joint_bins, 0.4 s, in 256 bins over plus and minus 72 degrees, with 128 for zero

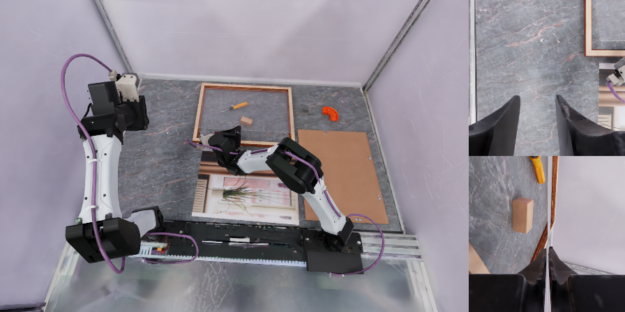R joints 56 134 79 28 53 -68, 416 45 79, 96 0 -28, 28 0 96, 2. L joints 14 64 69 -47 10 9, 299 354 268, 76 0 -65, 1 -100 0, 37. Camera -166 33 910, 48 2 -88, 6 -100 1

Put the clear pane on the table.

128 118 131 117 129 127 0 128 128 128 128 128 128 111
